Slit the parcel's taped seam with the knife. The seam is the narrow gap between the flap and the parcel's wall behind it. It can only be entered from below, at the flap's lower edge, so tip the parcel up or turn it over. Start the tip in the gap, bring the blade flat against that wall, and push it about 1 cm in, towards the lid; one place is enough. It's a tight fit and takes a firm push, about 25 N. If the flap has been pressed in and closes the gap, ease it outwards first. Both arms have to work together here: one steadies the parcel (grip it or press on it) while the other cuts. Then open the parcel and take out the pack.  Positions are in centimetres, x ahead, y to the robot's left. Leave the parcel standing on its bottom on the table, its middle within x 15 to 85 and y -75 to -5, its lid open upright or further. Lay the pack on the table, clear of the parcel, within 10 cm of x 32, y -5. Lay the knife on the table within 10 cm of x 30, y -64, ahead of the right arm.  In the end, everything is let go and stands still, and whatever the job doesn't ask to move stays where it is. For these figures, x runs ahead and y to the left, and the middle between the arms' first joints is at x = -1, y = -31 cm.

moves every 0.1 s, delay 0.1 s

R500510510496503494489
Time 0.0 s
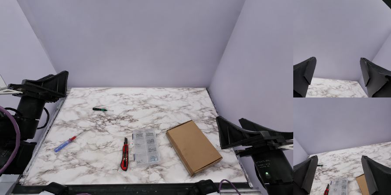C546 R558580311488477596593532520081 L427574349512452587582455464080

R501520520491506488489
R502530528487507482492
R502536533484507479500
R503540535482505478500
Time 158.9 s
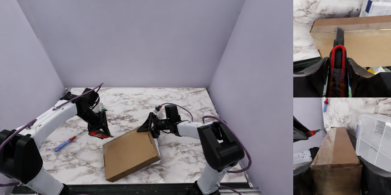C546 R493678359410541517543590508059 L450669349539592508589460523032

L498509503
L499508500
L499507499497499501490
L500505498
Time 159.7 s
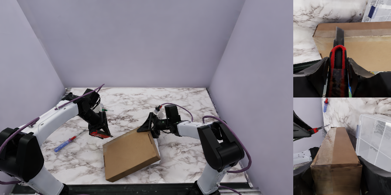C546 R493678359410541517543590508059 L449672350537593508589462524032

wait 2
L499496499498501499490
L497493499496501499490
L496490499495501498490
L496487500494502498490
L499486498497502497490
L502488493498503497490
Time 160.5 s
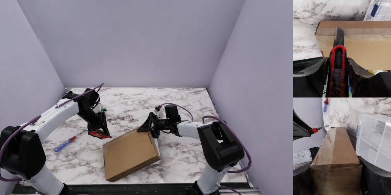C546 R493678359410541517543590508059 L448671350536593504589464527032

L503491491499503497490
L504492490499503497490
L504492489500502497490
L504492488500502497490
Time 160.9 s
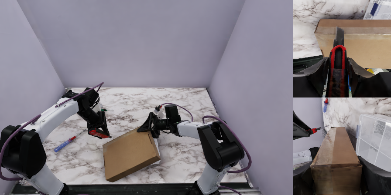C546 R493678359410541517543590508059 L448671349537593503589464527032

L504494487
L505494488501502497490
L506493490501502497490
L505491493502501497490
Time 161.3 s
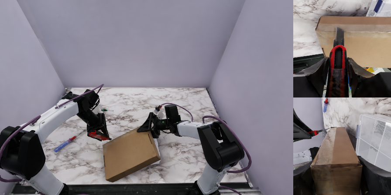C546 R493678359410541517543590508059 L448672347536593501590465527032

L505490496502501497490
L504490497502501497490
L504491497502501497490
L504491497502501497490
L504491497502501497490
L503493498
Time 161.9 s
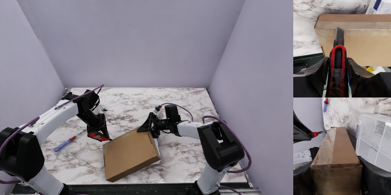C546 R493678359410541517543590508059 L449670346538593502589463526032

L502497498
hold
hold
hold
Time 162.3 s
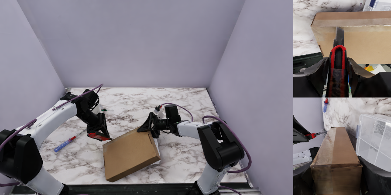C546 R493678359410541517543590508059 L450669345539592502589462526032

hold
L500502500
L501504499
L501505499
L501506500
L501506502
L501506503500500501490
L501505503
